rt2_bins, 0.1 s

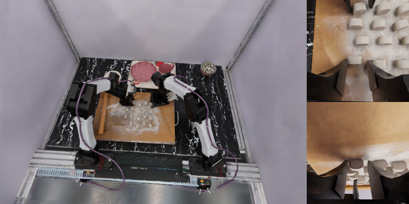R 354 6 34, -5 13 -99, -98 -20 2, 39. L 359 133 39, -3 -82 -57, -100 1 4, 39. Camera -162 1 934, 51 0 -86, 4 -100 2

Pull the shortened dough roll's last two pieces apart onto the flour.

0 126 120 139 128 128 128 140 126 137 141 128 128 128 141
